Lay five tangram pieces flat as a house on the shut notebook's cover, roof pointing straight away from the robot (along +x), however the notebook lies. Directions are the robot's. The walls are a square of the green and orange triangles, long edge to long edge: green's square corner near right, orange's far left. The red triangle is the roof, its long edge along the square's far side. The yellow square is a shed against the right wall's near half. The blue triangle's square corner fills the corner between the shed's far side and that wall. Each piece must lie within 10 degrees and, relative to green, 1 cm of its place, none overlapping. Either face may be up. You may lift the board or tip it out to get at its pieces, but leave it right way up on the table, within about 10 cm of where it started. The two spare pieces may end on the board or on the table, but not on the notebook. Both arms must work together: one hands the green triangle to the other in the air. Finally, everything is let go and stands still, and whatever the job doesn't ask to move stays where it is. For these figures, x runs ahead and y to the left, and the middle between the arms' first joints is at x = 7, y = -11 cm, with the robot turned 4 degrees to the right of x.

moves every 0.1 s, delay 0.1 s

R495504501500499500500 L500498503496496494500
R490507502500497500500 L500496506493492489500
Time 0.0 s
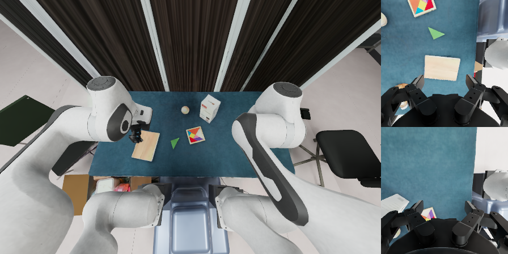C566 R565647298501600496497496400085e561560183 L440646303498600497495497400085e436559188

R478516505500494500495 L501495508490489484500
R466525508500491500495 L500496509487487483500
R464529507500491501495 L501499510487490485500
R460534507499491501494 L501500511487491486495
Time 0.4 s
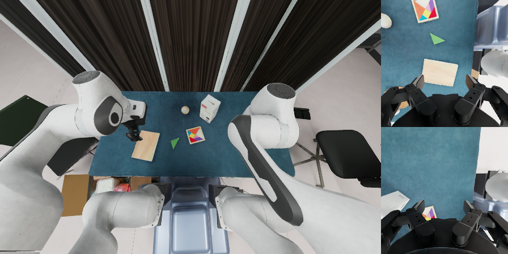C566 R559649300503600498503498400080e562559184 L440643304513599491505491401085e435558192

R459535508498491502494 L503500511488491486495
R457536509498491502494 L503499510488491486495
R466529506498493502500 L502499508490494489500
R465530506498493502495 L502499507490494489500
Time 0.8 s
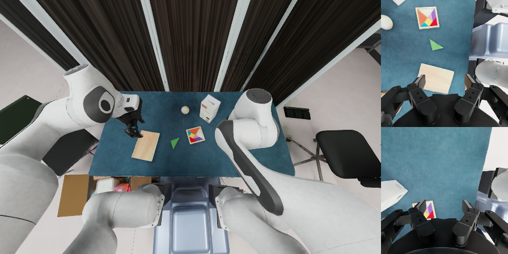C566 R549657302502600498512498401074e563557190 L440643307525596485512481402080e434555199

R463531507499492502495 L503498508490493488500
R458534508499491502495 L503497508489492486500
R465529505498493501500 L501498507491494489500
R464531504498492501495 L501498508491493489500
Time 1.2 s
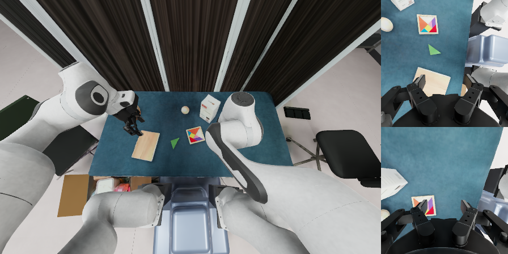C566 R541663305502600499519499402069e562554196 L440642308534592481516475405080e433554204

R463532506498492502495 L502498509490493488500
R458533508499491502495 L503497509489492486500
R465528506498493502500 L501498508491494489500
R463529506498493502495 L500499509491493489500
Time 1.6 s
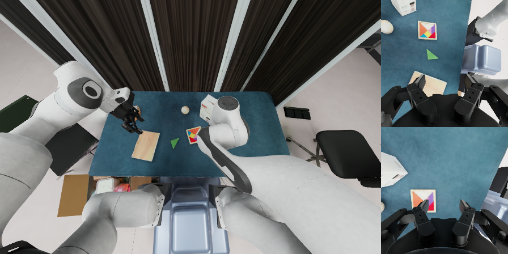C566 R532670306503600500528499404064e561553205 L440641309545587478520467408080e432553209

R461529508498492502495 L501498509491493488500
R456532510498491502495 L502496510490492486500
R463526507497493502500 L501497508491494489500
R462529508497493501495 L500498509491493488494
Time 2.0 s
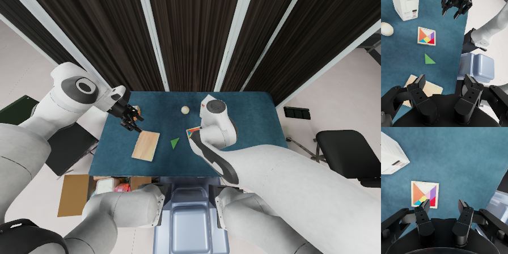C566 R522677308502600500536500407059e558552215 L440640311556580476522458412080e432552215

R461530509498493501495 L501497510490492488494
R457533510498491501495 L502496511489491486494
R465528508498493501500 L501497509491493489500
R465530509498492500495 L500498510491493489500
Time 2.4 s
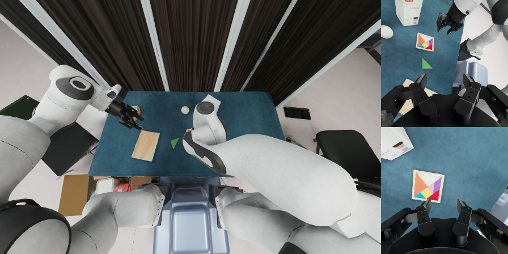C566 R512684310500600500543500410055e555552225 L440639312565572476524450416074e431552220

R464531510499491500495 L501497510490492488500
R460533511500490499495 L501495511489491486500
R467528509500493499500 L500497509491493489500
R465530508499493500494 L499497510491493489500
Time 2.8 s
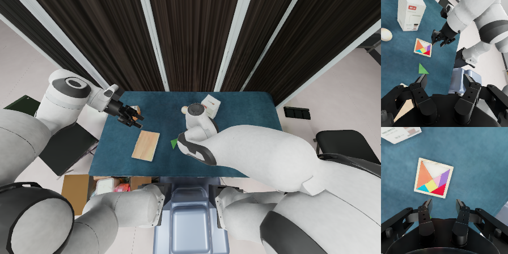C566 R504689312500600500550500413050e552553234 L441638314573564476524444421074e430552225

R463531509499492500494 L500496511490492488500
R459534511500491500494 L501495511489491487500
R466529509500493500500 L500497510491493490500
R465529508499493500500 L499497510491493490500
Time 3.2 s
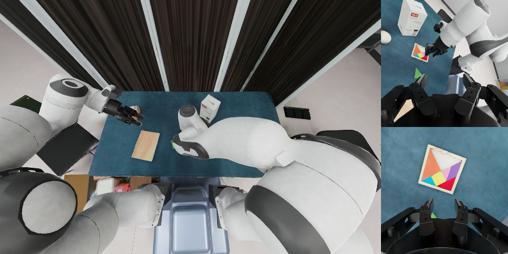C566 R494697315500600500557500418044e548557245 L441637315581554478523436427074e429552229

R467526508499493500500 L500496510491493489500
R468523508500494499500 L500495510491493489500
R470521508500494499500 L499497509491494490500
R474520506500495500500 L498498509492495491500
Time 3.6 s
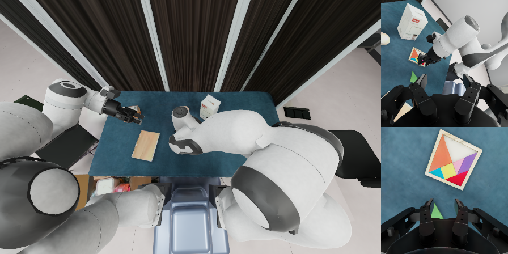C566 R486702316500600500563500422044e544561252 L441636317586546480522430432074e428552233

R481516505500497500500 L499498508494496493500
R485514505500498500500 L499497509494496493494
R487512504500498499500 L499496509493495492494
R487511504 L499496508493495492494
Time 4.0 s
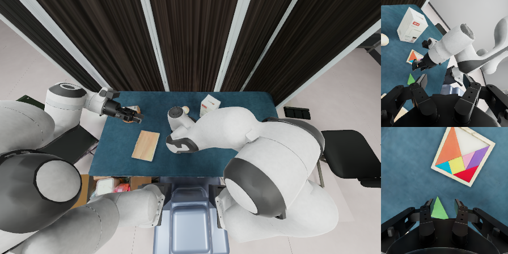C566 R482704317499600499565500424044e542563256 L441635318589541482521427435068e428553235

R486511504500497499500 L498497508493495492500
R486512503 L498497508493495491500
R487512503 L499497509493495491500
R490512502500498499500 L499498508494496493500
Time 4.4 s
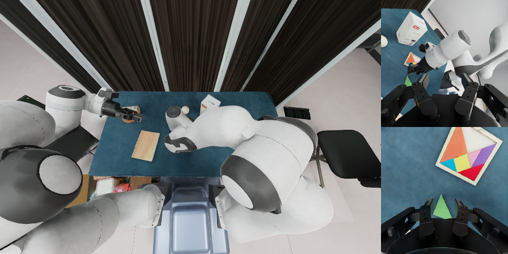C566 R479705318499600500567500425044e541564257 L441635319592535485519423439068e427553237

R493510502 L498499507495497495500
R495509502 L499499506495498496500
R496508502 L499498505496499496500
R496507501 L499498505496499496500
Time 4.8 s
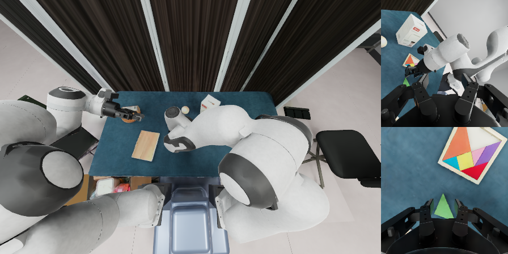C566 R478706318499600500567500426044e540565259 L441634319593532485518421441068e427553239

R497508501 L498500505497499497500
R497507501 L498501504
R498506501 L499501503
R499503501
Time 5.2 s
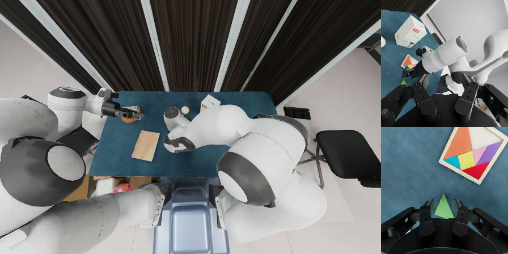C566 R477708318500600500568500426044e539566260 L440635321594530485517419443068e426554241

hold
L501498499
R501498500 L501498498
R501498500 L501499498
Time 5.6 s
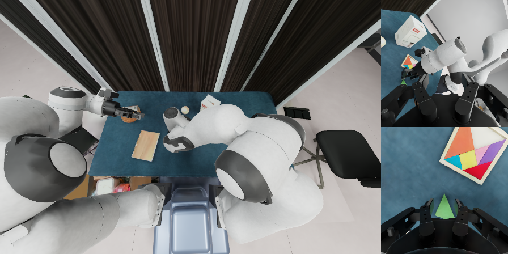C566 R477708319500600499568500426044e539567260 L440635321594529485516419443068e426554242

R501498499 L501499498
R501498499 L501499498
R501498499 L501499498
R501498499 L501499498
R501498499 L501499498
R501498499 L501499498
R500507499 L501499498
R499514498 L501499498
R499516498 L501499498
R499520497
R499522497
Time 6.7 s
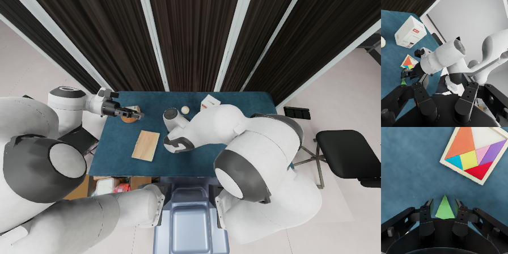C566 R477709319500600500568500426044e538567261 L440634321594529485516419443068e426554242

R500519498
R499517499
R499515500
R499513500
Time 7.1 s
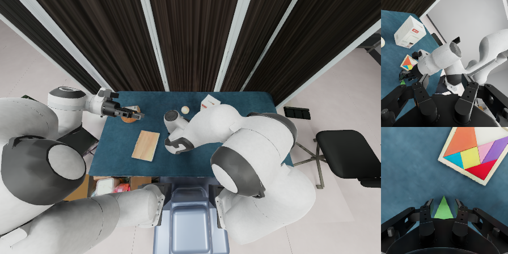C566 R477713318500600500568500426044e537569263 L440634320595529485516419443068e426554241

R498512500
R498511500
R498510501
R498510501
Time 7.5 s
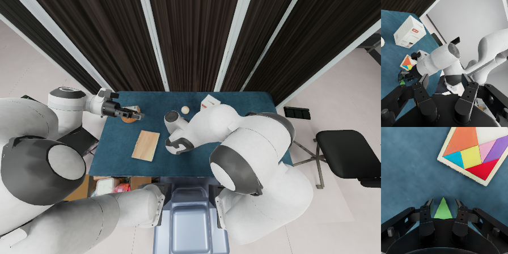C566 R477715318500600500568500426044e536570264 L440634320595529485516419443068e426554241

R498510501
R498510501
R498510501
R498510501
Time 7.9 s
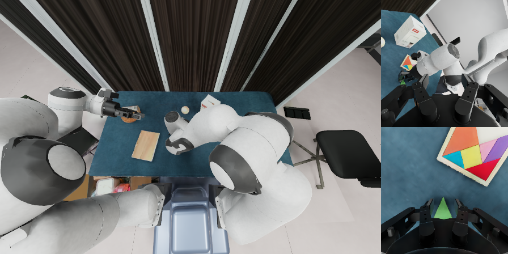C566 R477716318501600500568500426044e536570264 L440634320594529486516419443068e426554241

R497510501
R497510501
R497510501
R497509502
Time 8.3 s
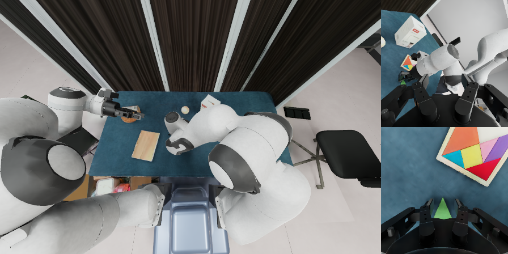C566 R477716318500600500568500426044e536570264 L440634320594529486517419443068e426554241

R497508502
R497508502
R497507502
R498507502
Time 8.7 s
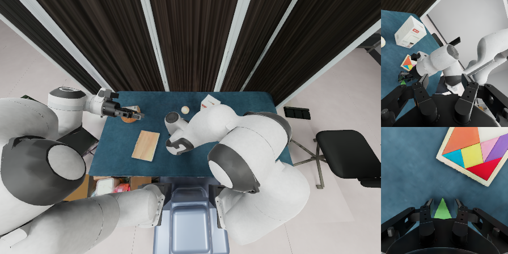C566 R477717318500600500568500426044e536571265 L440634320594529486517419443068e426554241

R498505502
R499503502
R499502501
R499502501
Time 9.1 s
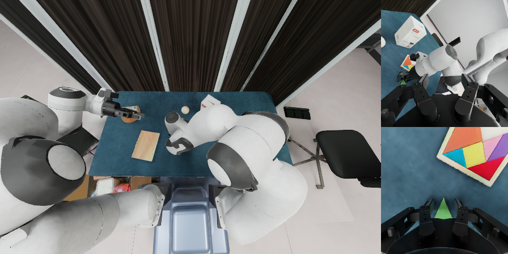C566 R477718318500600500568500426044e535571265 L440634320594529486517419443068e426554241

R499502501
R499502501
R499502501
R499502501
R499502501
R499502501
R499502501
R499502501
R499499501
R499496501
R499496501
R499496501
R500496500
R501496499
R502496498500500499460
R502496498500500499460
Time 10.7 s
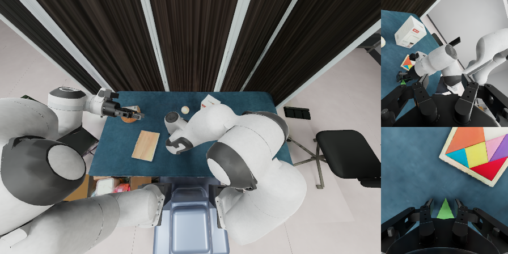C566 R476718319500600500568500426044e535572266 L440634320594529486517419443068e426554241

R502496498500500499460
R503496495499500499471
R504497495499500499484
R504497495499500499483
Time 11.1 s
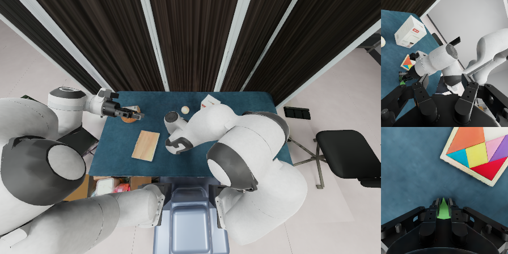C566 R476717319500600501568501426017e535571265 L440634320594530486517419443068e426554241

R504497495499500499483
R504497495
R504497495
R504497495
R503497495
R503497496
R502497497
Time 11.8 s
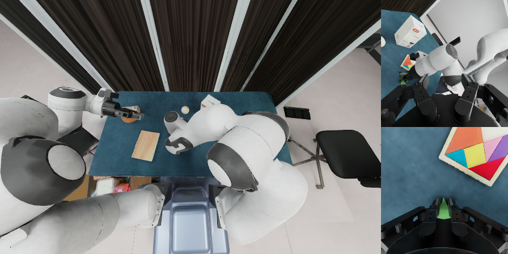C566 R477717319501600500568499426017e535571265 L440634320594530486517419443068e426554241

R501497498
R501497499
R501497499
R500498500
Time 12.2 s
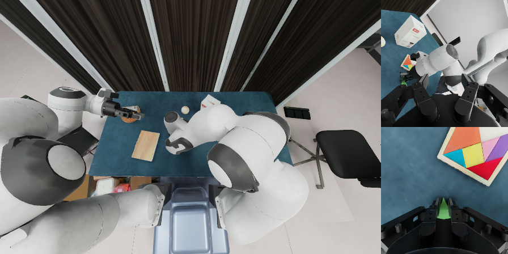C566 R477717318501600500568499427017e535571265 L440634320594530486517419443068e426554241

hold
hold
hold
hold
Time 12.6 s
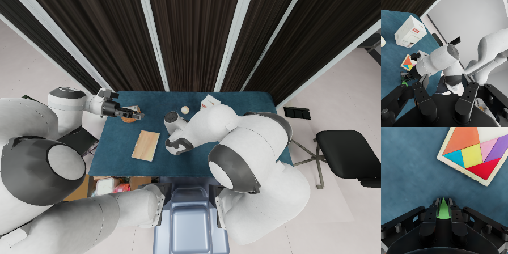C566 R477716318501600500568499426017e536570264 L440634320594530486517419443068e426554241

hold
R499492502
R499483503
R500470504503497507490
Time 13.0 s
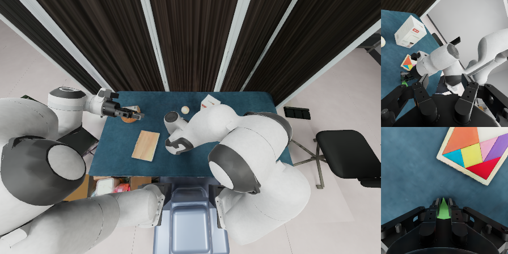C566 R477715318500600500567500426017e537569263 L440634320594530486517419443068e426554241

R503460504505493512490
R507454504508490517490
R512453504510489520490
R514454503511489521490
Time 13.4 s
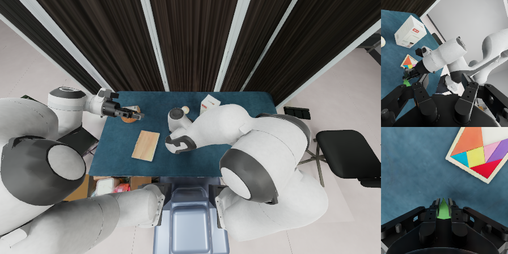C566 R475703320483599504570515430017e544564258 L440634320594530486517419443068e426554241

R514456502512489521490
R512462502511489518490
R510470503510491513490
R507472504509492512490
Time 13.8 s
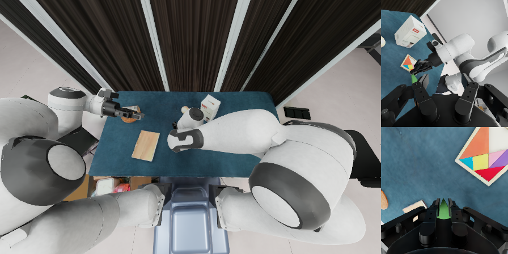C566 R479691320462592510571536439017e554559251 L440634320594530486517419443068e426554241

R503478505507494510490
R501474505507493513490
R499479505506494511490
R498471507507492516490
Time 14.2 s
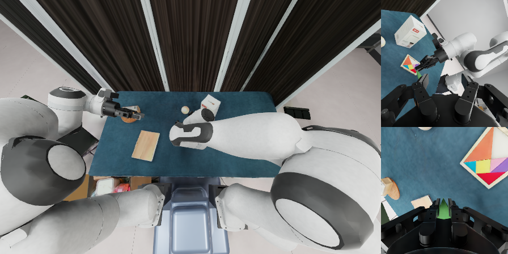C566 R482685320454588514571546446017e562557248 L440634320594530486517419443068e426554241

R497464509508491520490
R497456510509490526490
R498450511509489530490
R498445511509489533490
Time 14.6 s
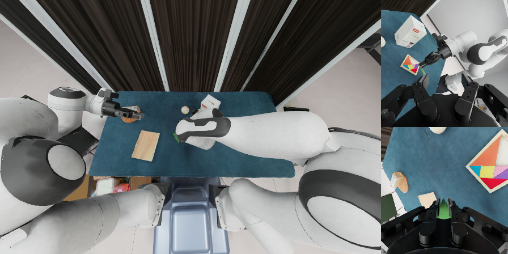C566 R485678322442580516569558456017e578560249 L440634320594530486517419443068e426554241

R499443511510488534490 L508500501499499499500
R501442511511488533490 L517499501498498498500
R501445509511488531490 L531499502497496495500
R502449507510488529490 L544499503496494492500
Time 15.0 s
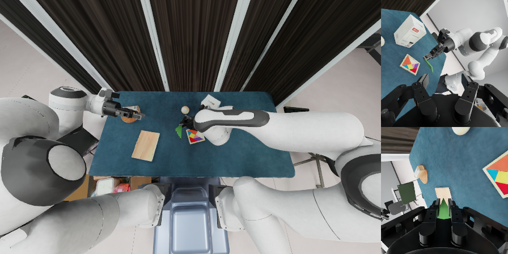C566 R488666325423561515555577468017e603571251 L443635320594530484516418444068e427554241

R501456505509490525490 L546498503496492490500
R503461506508491522490 L549498502495491489500
R505465507508491521490 L549497502495490489500
R507467508508491520490 L550496503494490489500
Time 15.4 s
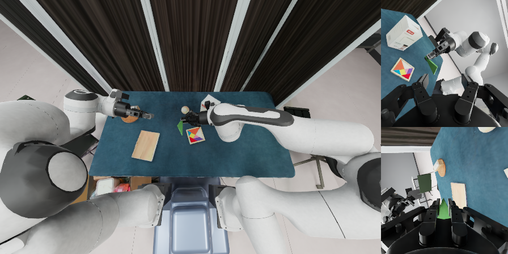C566 R490656326411544512541588478017e619583249 L456635321597522487512415449068e429553239

R509466511508491521490 L551496503494489489500
R511465514508491521490 L552496503494489489500
R512466515508492521490 L550496503494489489500
R509474514506494517490 L535496502496491491500
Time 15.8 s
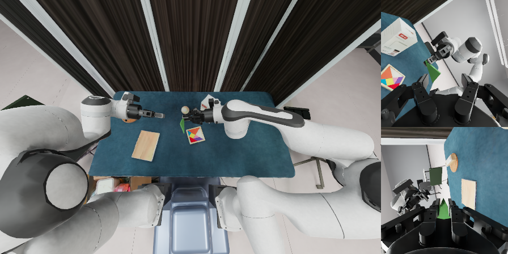C566 R492649327405531507530594485017e626591247 L469635322599514492509412454068e430553236

R508476513506494516490 L530497502496492492500
R507478512506494515490 L525496504496492493500
R508479512506494514490 L525496505496492493500
R508481512506495513490 L524496505497492493500
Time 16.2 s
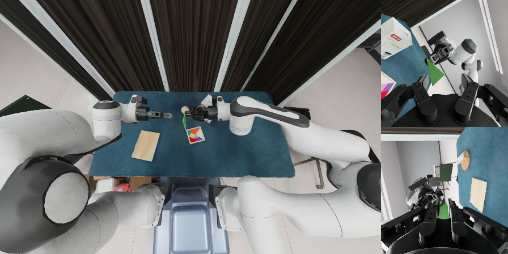C566 R495643329402519504519598491017e631599246 L478635321600508495505410457068e431552235

R508484511505496512490 L521496504497493494500
R507488510504497510490 L514497504497493495500
R506489509504497509490 L511497504498494496500
R506490509504496509490 L509496504498494496500
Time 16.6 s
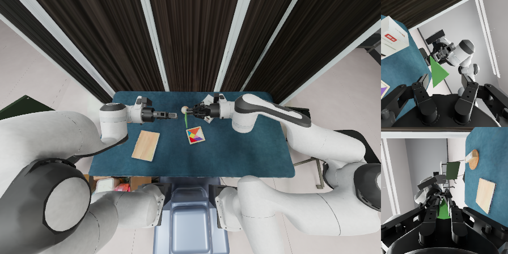C566 R496639330401511501511599494017e633604246 L484635321600505497503409460068e432552234

R507490509504496509490 L509496505498494496500
R508490510504496509490 L510496505498494496500
R508490510504497509490 L510497505498494496500
R506492509504497508490 L508497504498494496500
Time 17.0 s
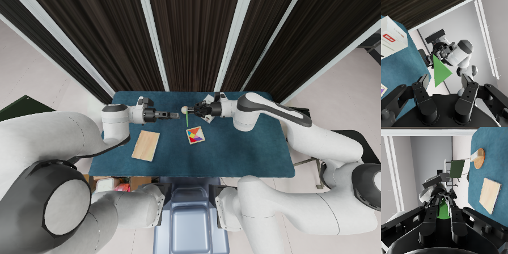C566 R498636331400505498506600497017e634607246 L487634322600503499502408461068e433552234

R505495508503498506490 L506497504499494496500
R504498507503498505490 L503497504499495497500
R503500507502498504490 L502497504499495497500
R503501506502499504490 L502497505499495497500
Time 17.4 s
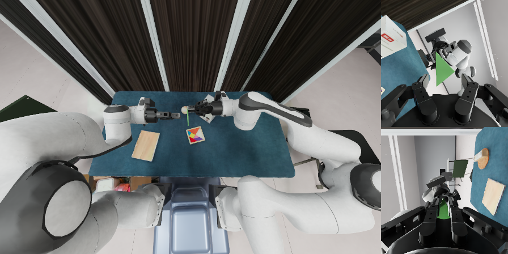C566 R498634331400503498503600498017e635609246 L488634321600502499502408461068e433552234

R503501507502499503490 L502497505499495497500
R502500506502499503490 L502498503499496498500
R500499505501499503490 L501498501
R498499503
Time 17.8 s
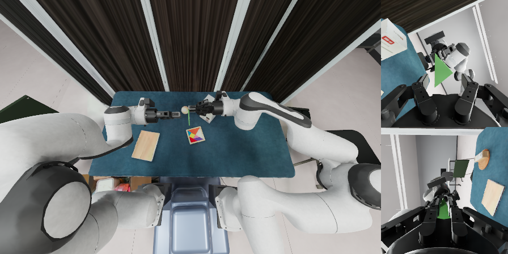C566 R500635332400501497501600500017e636612246 L488634322600500503501407462068e433552234

R496499502
R496500501
R497501500
hold
